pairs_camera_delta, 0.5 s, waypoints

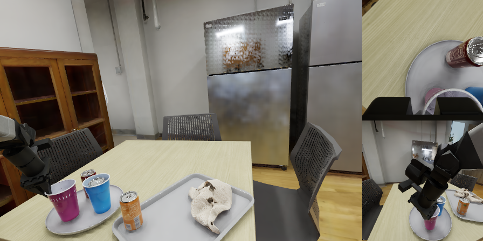R -443 248 637, 5 74 67, 93 -29 24, 5. Camera 453, -11 -97 -23

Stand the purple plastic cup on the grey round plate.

position x=-6 y=+4 z=+11 rotation rx=+0.1 ry=-0.7 rz=+1.2 grip=+26
